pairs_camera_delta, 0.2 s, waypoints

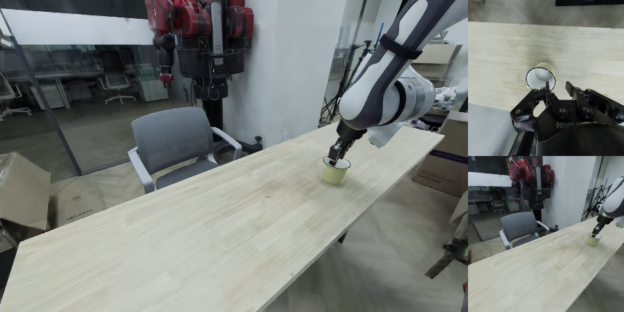R 362 12 667, 4 73 69, -76 47 -45, 44. Camera 473, -1 -87 -50

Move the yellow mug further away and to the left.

position x=-2 y=-5 z=+5 rotation rx=+0.4 ry=-0.6 rz=+0.3 grip=+1
